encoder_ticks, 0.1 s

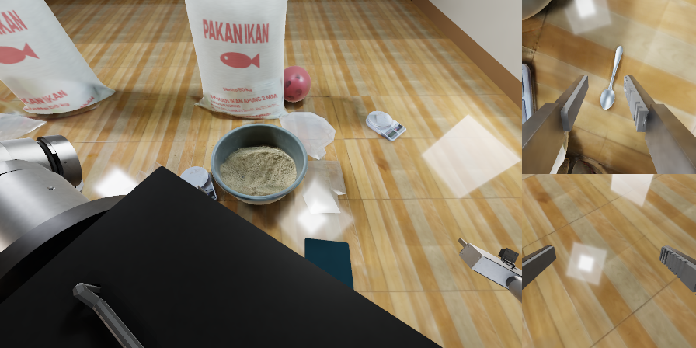R joints 113 -78 -85 -76 18 53 -9, 655 -390 268, 73 2 -68, -1 -100 -4, 92. L joints -58 -75 117 -126 6 78 3, 315 358 158, 23 -8 -97, -55 -83 -6, 32. Torso joints 107. Base. Head 34 54. Camera 133 33 954, 47 33 -82, 56 -83 -1
3333,1159,1081,1188,2247,2654,1950,92,1391,1199,3383,611,2113,2930,2079,32,107,0,0,2048,2439,2666

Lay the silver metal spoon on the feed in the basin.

3333,1159,1081,1188,2247,2654,1950,92,1402,1278,3351,696,1978,2754,2178,27,107,0,0,2048,2437,2666
